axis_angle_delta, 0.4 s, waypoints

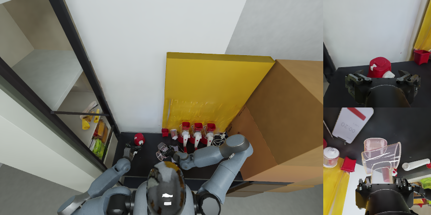R 416 -3 154, 58 55 -59, -69 73 1, 58. L 487 232 116, 86 -15 -49, -16 -99 0, 103. Camera -62 30 1275, 64 -2 -77, 1 -100 3

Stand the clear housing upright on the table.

right position: 0.5 -0.8 -1.5; rotation: 0.61 -0.54 0.58 14.2; gripper: 1.7
left position: 0.0 0.0 0.0; gripper: 10.3
